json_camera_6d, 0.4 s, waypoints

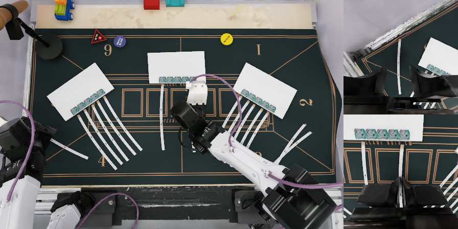R 72 -15 800, -1 -53 84, 100 0 2, 8. L -446 81 730, -57 -21 79, 48 -87 11, 65. Camera 813, 1 -12 -99
{"right": {"position": [0.072, -0.015, 0.800], "rotation": [0.009, -0.845, -0.535, 1.000, 0.000, 0.015], "gripper": 0.008}, "left": {"position": [-0.446, 0.081, 0.730], "rotation": [-0.665, -0.449, -0.597, 0.484, -0.868, 0.114], "gripper": 0.065}}

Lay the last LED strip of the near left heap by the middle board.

{"right": {"position": [0.075, -0.017, 0.801], "rotation": [0.014, -0.843, -0.537, 1.000, 0.015, 0.003], "gripper": 0.001}, "left": {"position": [-0.446, 0.081, 0.730], "rotation": [-0.665, -0.449, -0.597, 0.484, -0.868, 0.114], "gripper": 0.065}}
